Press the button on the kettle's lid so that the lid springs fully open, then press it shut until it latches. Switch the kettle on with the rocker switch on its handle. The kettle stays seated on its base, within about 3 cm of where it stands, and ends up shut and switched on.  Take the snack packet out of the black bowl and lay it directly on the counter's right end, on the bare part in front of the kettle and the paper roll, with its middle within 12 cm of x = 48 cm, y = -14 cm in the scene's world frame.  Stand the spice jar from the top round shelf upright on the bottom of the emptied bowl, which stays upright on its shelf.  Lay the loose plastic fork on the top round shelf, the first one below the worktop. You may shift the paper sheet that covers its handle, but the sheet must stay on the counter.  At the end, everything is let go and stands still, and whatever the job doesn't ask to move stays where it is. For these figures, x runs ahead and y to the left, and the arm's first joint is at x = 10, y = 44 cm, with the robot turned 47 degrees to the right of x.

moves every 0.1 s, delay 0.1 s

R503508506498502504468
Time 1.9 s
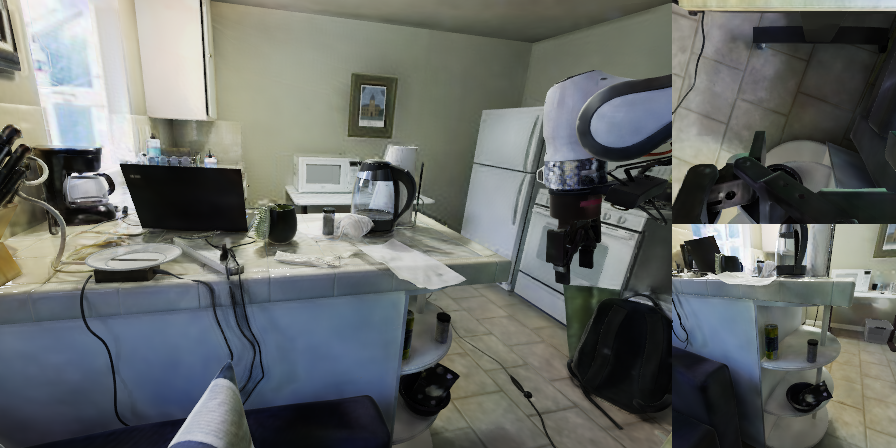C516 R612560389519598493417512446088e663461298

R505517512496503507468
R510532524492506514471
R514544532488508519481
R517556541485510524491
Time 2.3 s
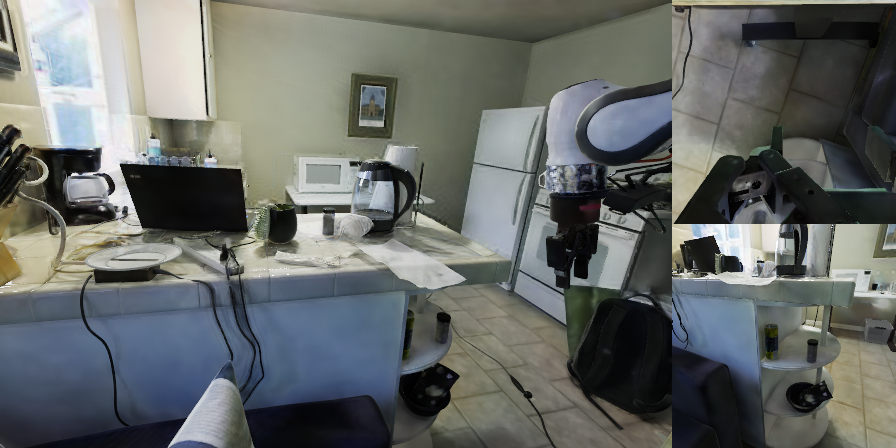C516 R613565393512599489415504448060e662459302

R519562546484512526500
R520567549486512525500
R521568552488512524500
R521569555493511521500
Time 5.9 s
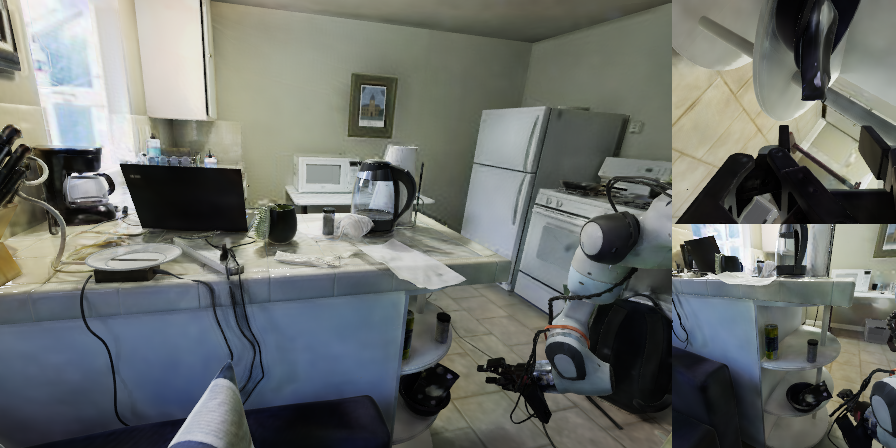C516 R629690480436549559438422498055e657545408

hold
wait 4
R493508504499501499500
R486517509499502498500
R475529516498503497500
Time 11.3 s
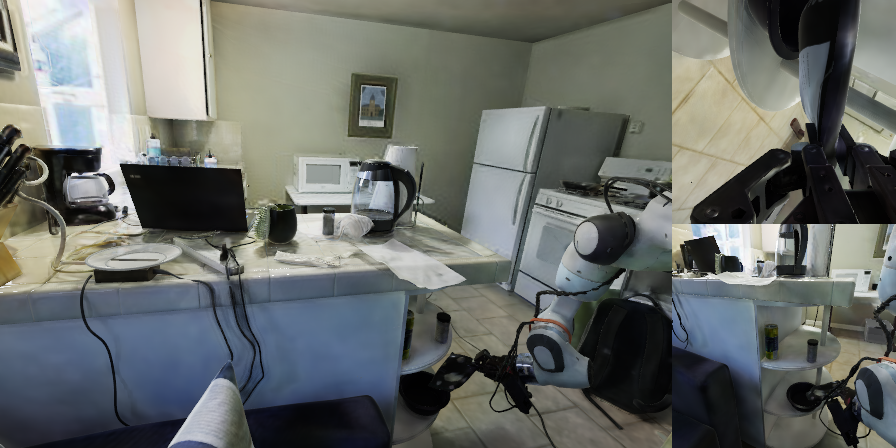C516 R624687488440547564441420504017e655545408

R507463489504500503490
R499472495504499502490
R495478499504499502490
R494481502505499502490
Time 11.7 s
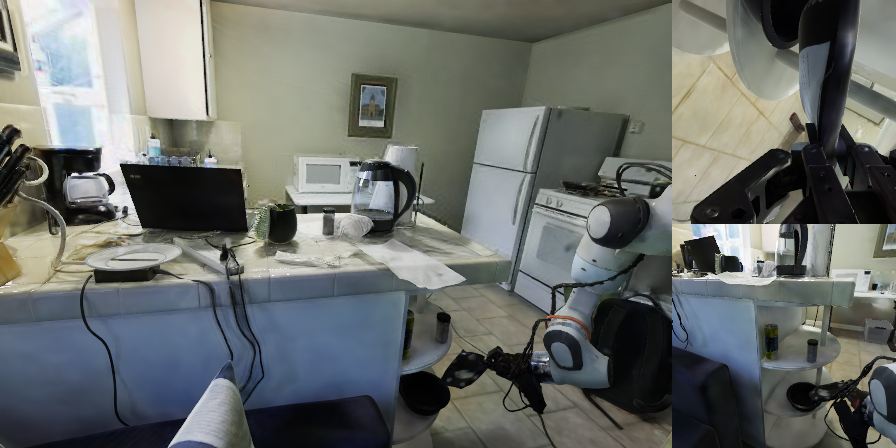C516 R629681483440546565442418505017e659537408

R495483504505499502490
R495483505505499501490
R498485505504500501490
R500489504
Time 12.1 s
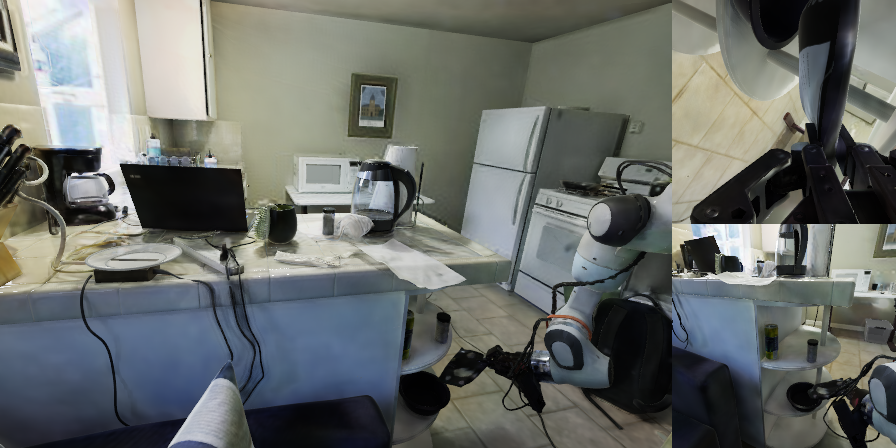C516 R627678483439544565443418502017e659536408

R501494502
R501498501
hold
R502502501
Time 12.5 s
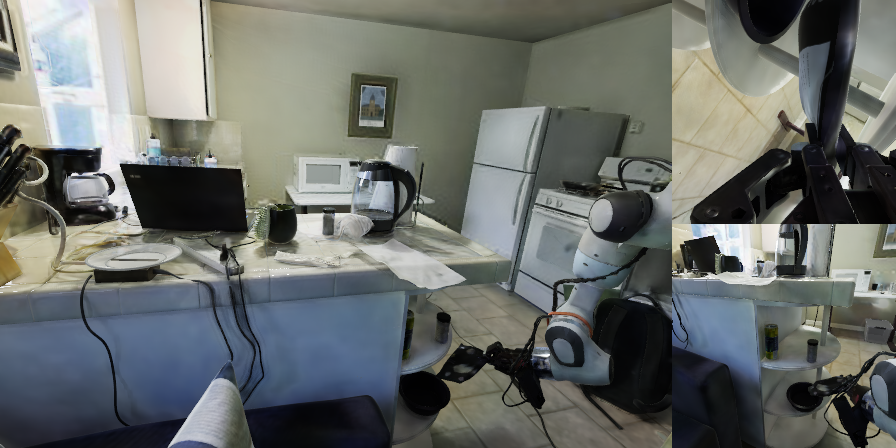C516 R627676484438543566444417501017e660534408

R501502501
R500502502
R499502502
R499502501
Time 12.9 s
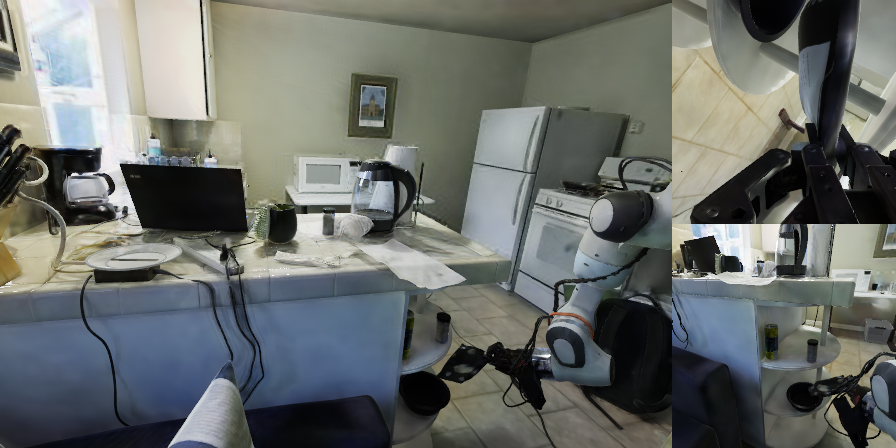C516 R627676484439543567444417501017e660534408

R499502501
R500502501
R500502501
R500502501
R509498496498496498490
R517493491497493496490
R532482481495487494490
R544471474493483492490
R553456467490481492490
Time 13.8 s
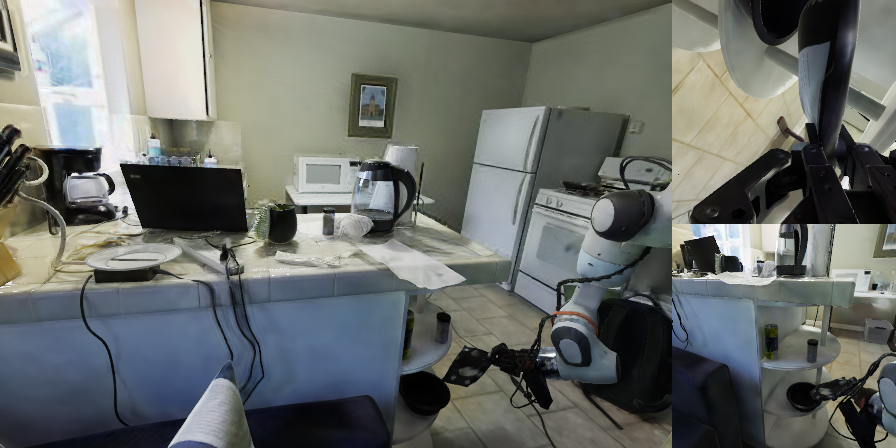C516 R632676481436546562440420497017e661532408

R555444463489481493490
R551432461489482495490
R545426460490484498490
R536421460491487501490
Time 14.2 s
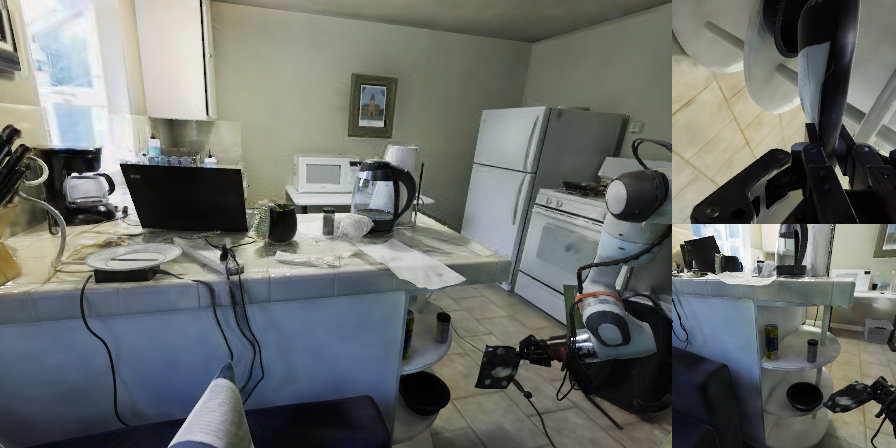C516 R649663474429555545435424491017e664518405

R530418461491490504490
R523415464492494507490
R518412466492497509490
R511410470493500511490
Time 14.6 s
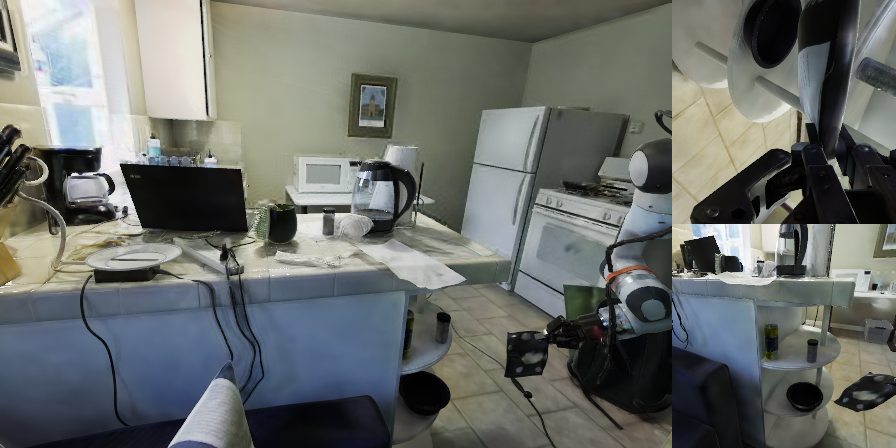C516 R659642465423554534439422488017e667502399

R507408472494502513490
R504407474494504515490
R502407474494505515490
R502407474494505515490
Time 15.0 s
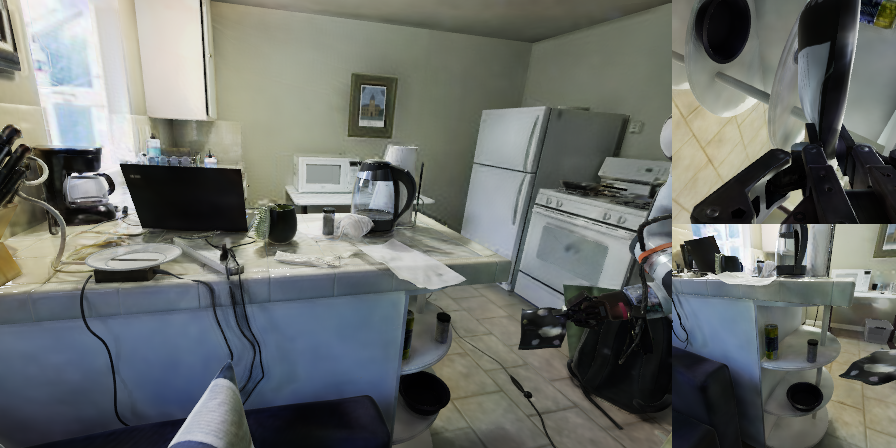C516 R662614459416542535452413491017e670486388

R502407474494505515490
R502406475494505515490
R502407475494505515490
R497408478494506515490
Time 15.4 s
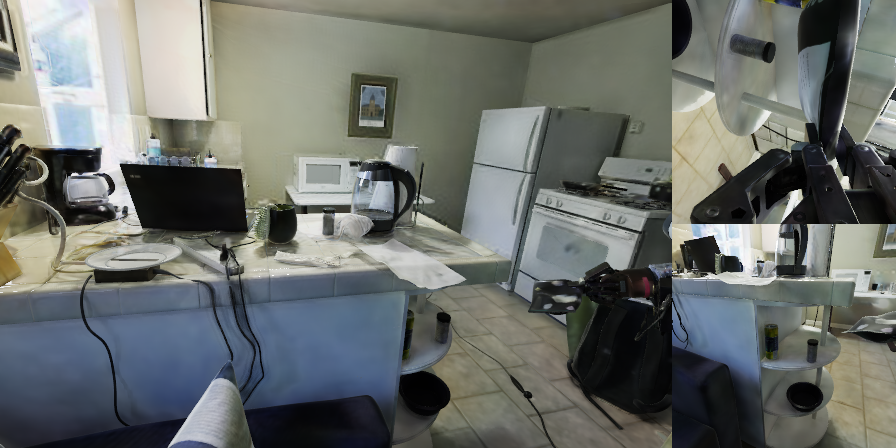C516 R664592455413531538464407494017e670475378

R492409480494507515490
R480419488495509513490
R470428496495511511490
R454444508495514508490
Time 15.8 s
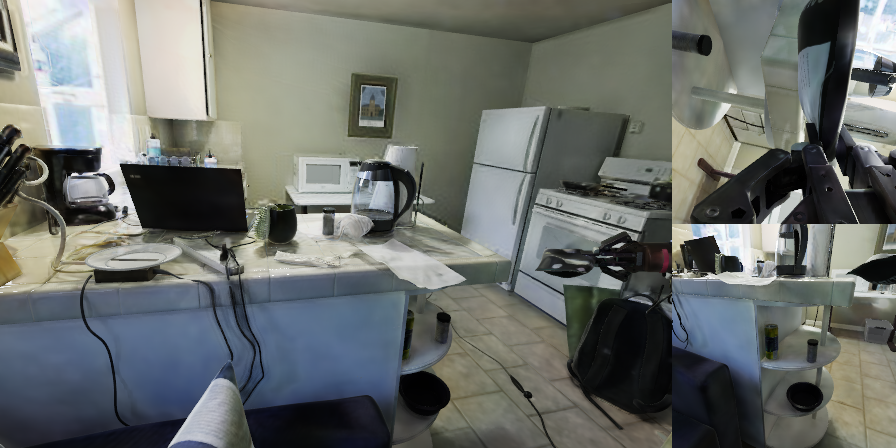C516 R662568452412519544478403498017e668465364

R441459518495516505490
R429479527494518501490
R424492530494518498490
R424501531493518497490
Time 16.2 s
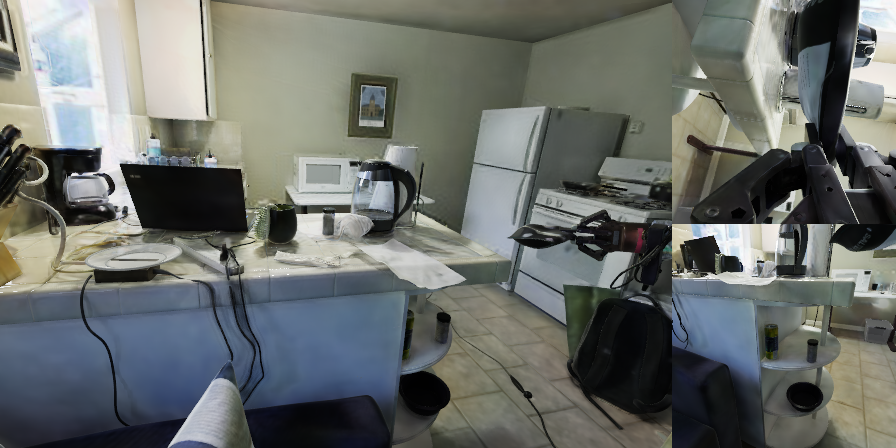C516 R647557460420514558483401501017e659459352

R427505532494517496490
R431507533495517495490
R434508534496516494490
R440509532497515494490
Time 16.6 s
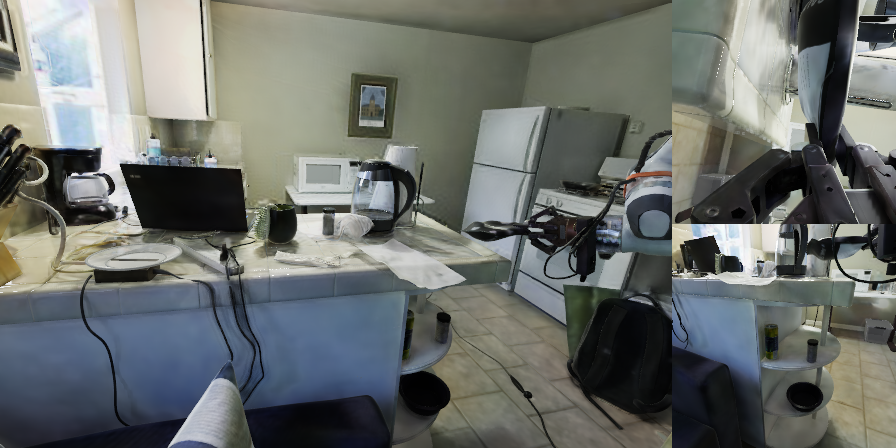C516 R621559472434520572481402509017e650457349

R447509533497514494490
R462517529496512492490
R474527525494511491490
R487531518494508490490
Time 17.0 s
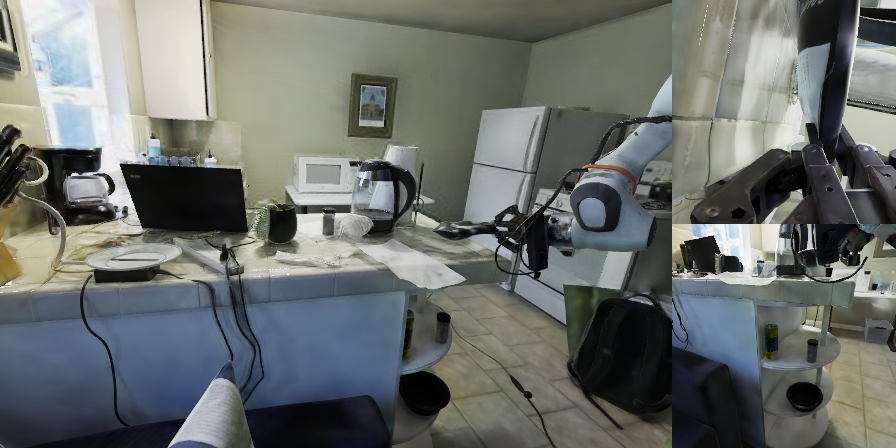C516 R606563478445525580476404514017e645457351

R495530513494506491490
R499521510495504494490
R500511508497502496490
R500504507498501497490
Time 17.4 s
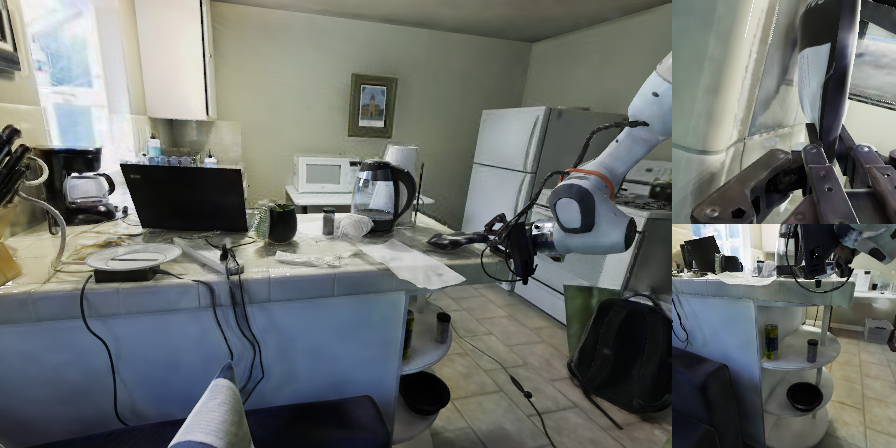C516 R605569480450531581472406518017e644459356

R500504504498501497490
R500505504497501497490
R499505503497501498490
R499505503498500498490
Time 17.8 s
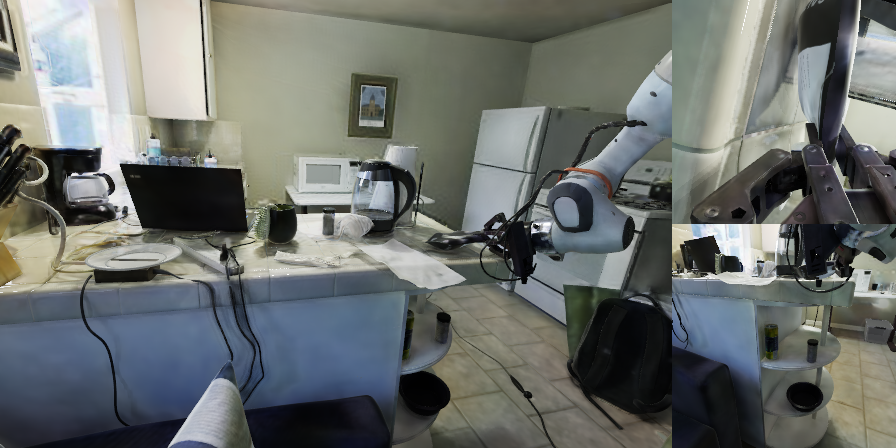C516 R605569481451532581470406519017e643459356

R499505502
R500506501
R501506500
R501505499
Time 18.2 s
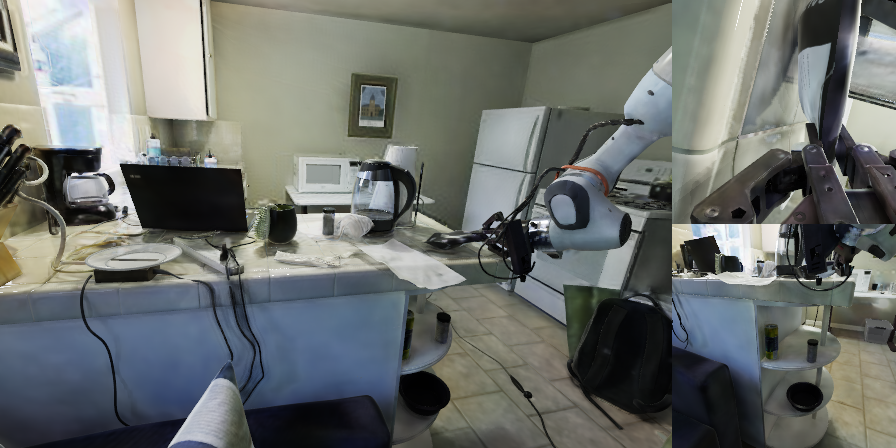C516 R605569482452533581470407519017e643459357

R501505498
R501505498
R501504498
R500504498
R500504498
R500504498
R500503498
R500503498
R500503498
R500503498
R500503497
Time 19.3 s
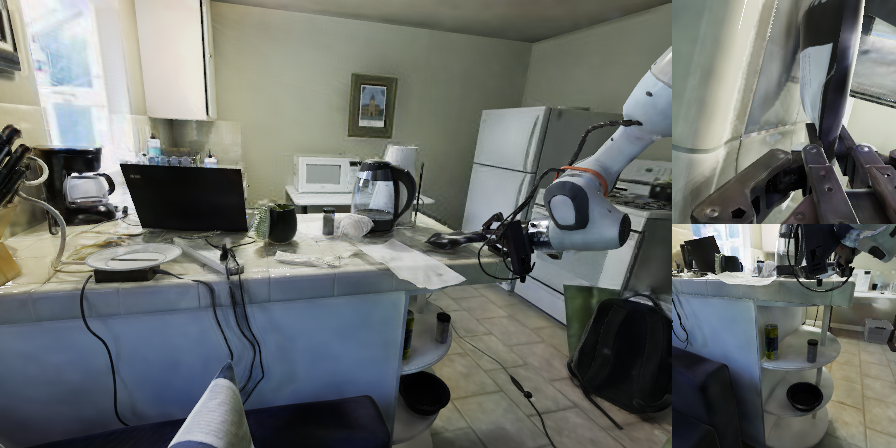C516 R605570482452533581470407520017e643459357

R500503497
R500502497
R500502497
R500502497499500500526
R499502497499500500526
R499502497499500500526
R497493501502499501516
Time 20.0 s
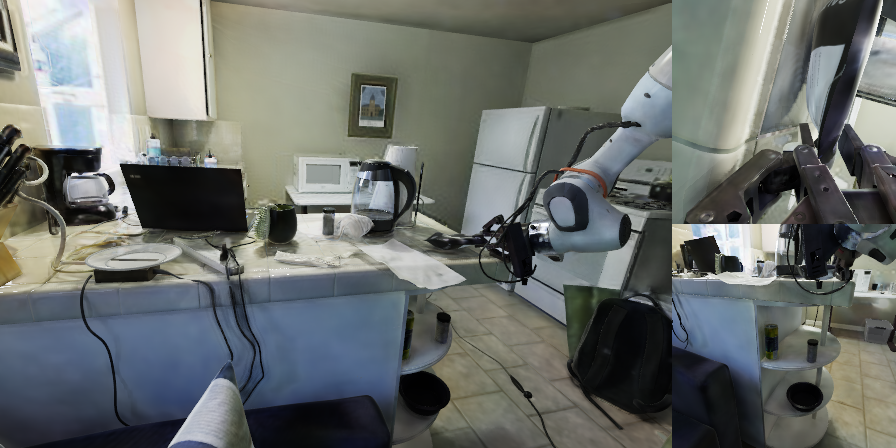C516 R606574481453537580468408523036e643460358

R498487503503500502507
R500490501
R500490501
R500490501
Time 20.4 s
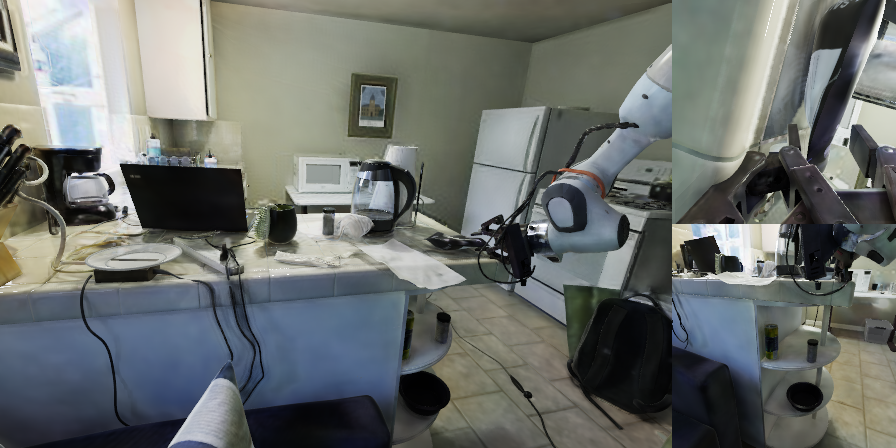C516 R605573481452536580468408522043e643460358

R500490501
R501491501
R501493500
R502495500
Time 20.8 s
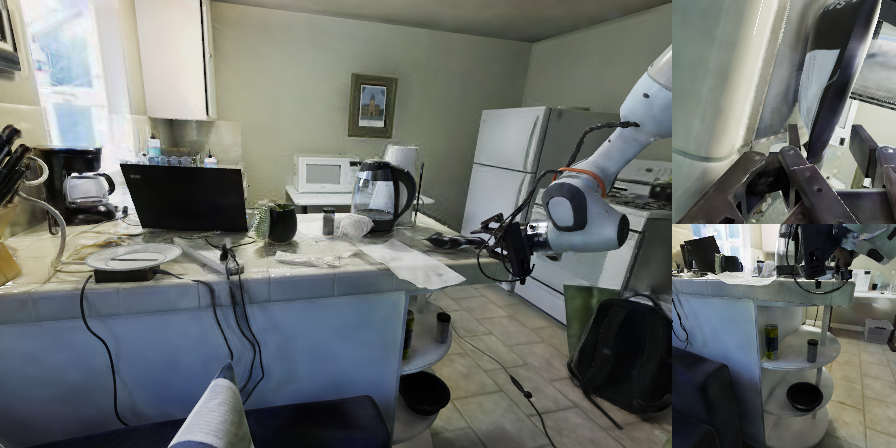C516 R605571481452534581469407521043e643460358

R508497489
R513497479
R523496464499498498500
R530493452499497495500
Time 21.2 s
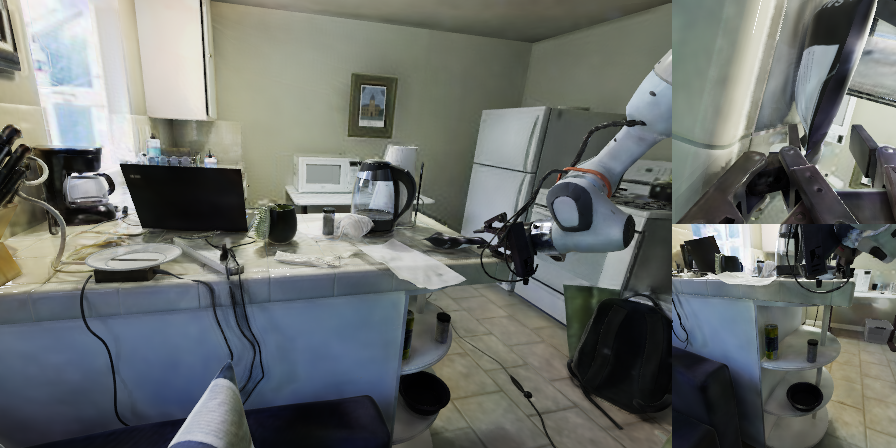C516 R607571479452534581469407521043e644459355

R536491447497492489500
R538490446496488483500
R536491452494485478500
R535492459493484474500
